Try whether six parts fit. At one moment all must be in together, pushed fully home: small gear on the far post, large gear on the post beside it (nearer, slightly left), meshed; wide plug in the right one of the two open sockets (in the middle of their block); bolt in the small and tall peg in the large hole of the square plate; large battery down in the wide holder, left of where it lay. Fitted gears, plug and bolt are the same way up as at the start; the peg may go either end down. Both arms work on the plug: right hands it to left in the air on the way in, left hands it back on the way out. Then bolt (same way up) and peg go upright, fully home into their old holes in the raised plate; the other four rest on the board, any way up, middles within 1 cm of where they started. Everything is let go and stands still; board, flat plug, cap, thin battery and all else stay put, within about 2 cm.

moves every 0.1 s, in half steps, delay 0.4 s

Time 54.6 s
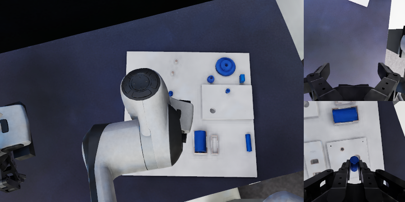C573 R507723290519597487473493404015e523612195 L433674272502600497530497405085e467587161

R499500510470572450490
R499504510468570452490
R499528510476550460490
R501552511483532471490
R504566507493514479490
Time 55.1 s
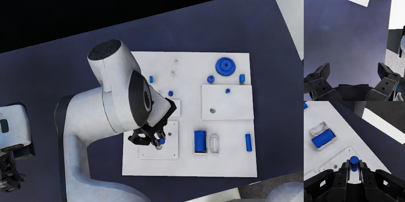C573 R506722289533585459431492428015e511619208 L433674272502600497530497405085e467587161

R501570502500502485490
R500560500503498490490
R499550504504496493490
R497538510505496495490
R498528514505498497490
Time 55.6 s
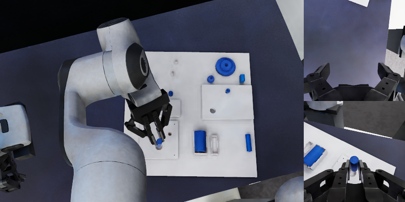C573 R506727289531571436411497454015e504625226 L433674272502600497530497405085e467587161

R498522514
R498518514
R498518514
R498518514
R501516513
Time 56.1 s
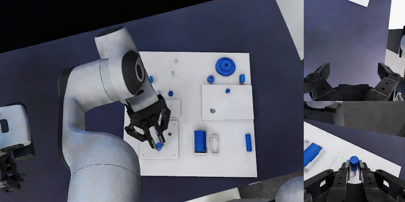C573 R506731288533570436412499453015e503629227 L433674272502600497530497405085e467587161

R503514511
R504510507
R503504505
hold
R500496500
